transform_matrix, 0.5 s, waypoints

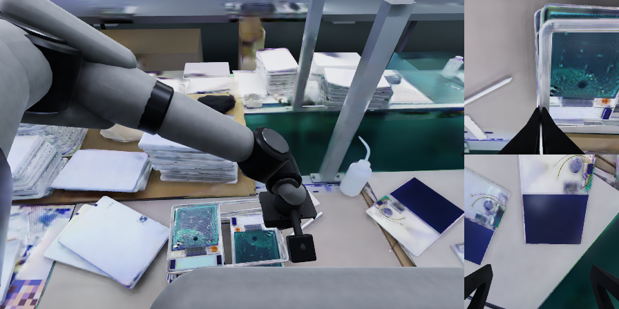R 393 -500 234, -1 0 -100, 87 50 -1, 89. L 310 -50 121, 1 0 -100, -10 100 0, 2. Base. Camera 63 60 600, 70 0 -71, 0 -100 0
right matrix: -0.496 0.869 -0.013 0.393 0.869 0.495 -0.004 -0.500 0.002 -0.013 -1.000 0.234; gripper: 0.089
left matrix: -0.995 -0.099 0.013 0.310 -0.099 0.995 0.002 -0.050 -0.013 0.001 -1.000 0.121; gripper: 0.002
base: 0.000 0.000 0.000

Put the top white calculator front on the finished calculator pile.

right matrix: -0.494 0.869 -0.013 0.393 0.869 0.494 -0.005 -0.500 0.002 -0.013 -1.000 0.234
left matrix: -0.777 -0.630 -0.010 0.357 -0.630 0.777 0.001 0.114 0.008 0.007 -1.000 0.123; gripper: 0.000
base: 0.000 0.000 -0.001
